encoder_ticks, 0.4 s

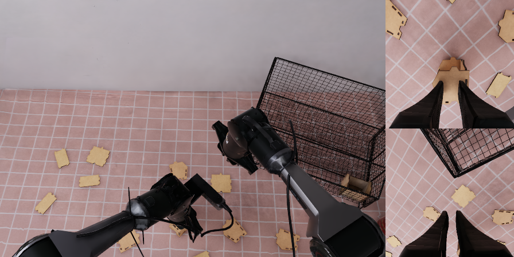R joints 29 108 -93 -2 69 83, 363 -87 153, 15 9 -98, -77 -62 -17, 12. L joints -49 103 -69 -2 55 -3, 230 35 73, 4 -2 -100, -71 -70 -1, 20. Camera 18 8 939, 47 0 -88, 0 -100 1
2382,3279,988,2030,2829,2987,12,1489,3224,1268,2029,2670,2013,20

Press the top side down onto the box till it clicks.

2382,3279,988,2030,2829,2987,11,1501,3302,1237,2009,2703,2034,19
